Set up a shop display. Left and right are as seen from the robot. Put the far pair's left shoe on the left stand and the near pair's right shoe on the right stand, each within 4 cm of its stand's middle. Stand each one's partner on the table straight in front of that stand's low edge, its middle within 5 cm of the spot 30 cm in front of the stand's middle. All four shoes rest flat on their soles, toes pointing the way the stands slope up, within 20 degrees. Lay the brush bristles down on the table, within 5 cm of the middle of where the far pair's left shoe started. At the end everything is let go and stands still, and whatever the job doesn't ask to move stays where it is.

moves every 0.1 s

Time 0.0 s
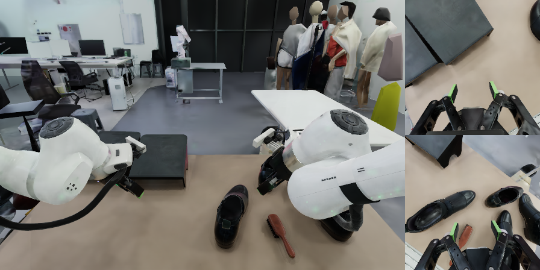C527 R552613393480584551577482560081e602509267 L442623398519587545585509448082e394509277

R509491505499500500460 L509488498499499500460
R519482510497500500460 L518475495498499500460
R535480517494500501460 L536470490496498501460
R542486521493499502466 L545476487495497501467
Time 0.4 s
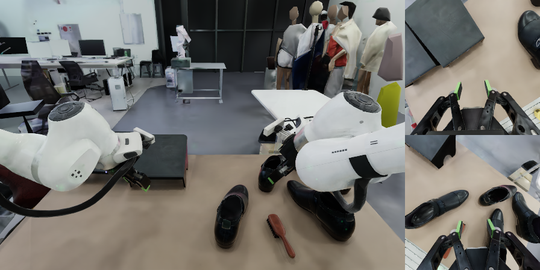C527 R563607399480586546578485561058e606509267 L452614395518589542586507449056e395510273

R547494524492499502475 L553486487494496501476
R546497525491499502483 L553489488493496500486
R545499525490499502491 L553492488493495501495
R546500526490499502500 L554493488493495501500
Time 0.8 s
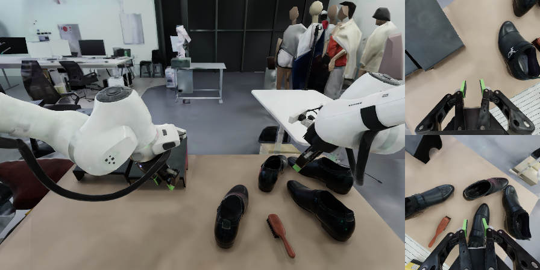C527 R584606409478591535578495562036e608509276 L475610388515593534589502454037e400510277

R545502526490499502500 L554495488493495501500
R545502527490500502500 L554496488492496501500
R546505526490500502500 L555498487493496501500
R546507526491499502500 L556498487493495501500
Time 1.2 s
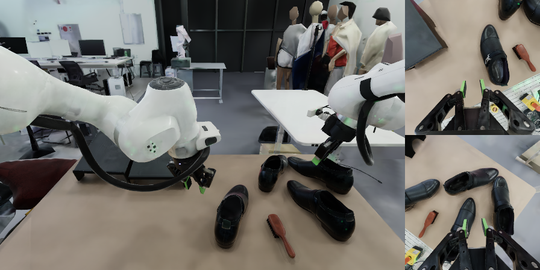C527 R604608419476595522578506562036e605510292 L498609382513596525592498460037e408511288

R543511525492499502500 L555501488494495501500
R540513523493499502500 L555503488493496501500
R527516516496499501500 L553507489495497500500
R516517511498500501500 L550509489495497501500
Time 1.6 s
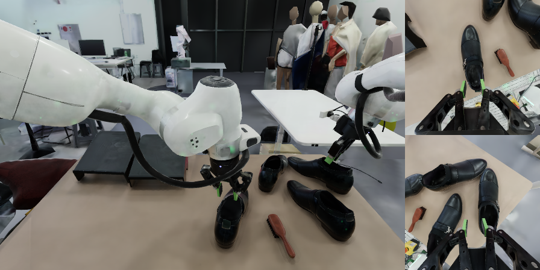C527 R618614427474596513578512562036e601515309 L521611377511598517594495465037e416516302

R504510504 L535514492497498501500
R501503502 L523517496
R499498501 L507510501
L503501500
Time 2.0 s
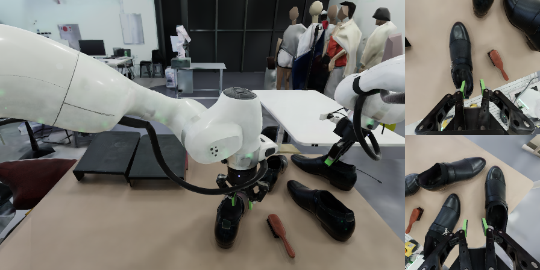C527 R619616428474596513578512561036e600516311 L529617375510598515594495466037e422520309

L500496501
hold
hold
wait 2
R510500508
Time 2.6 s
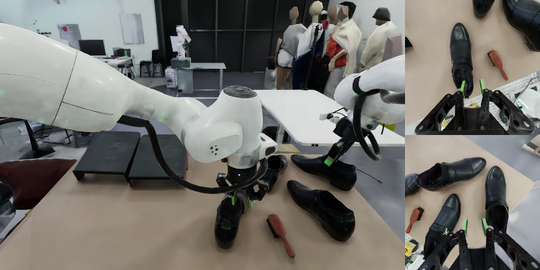C527 R619616428474596513578513561036e600516311 L529616375510598515594495466037e422519308

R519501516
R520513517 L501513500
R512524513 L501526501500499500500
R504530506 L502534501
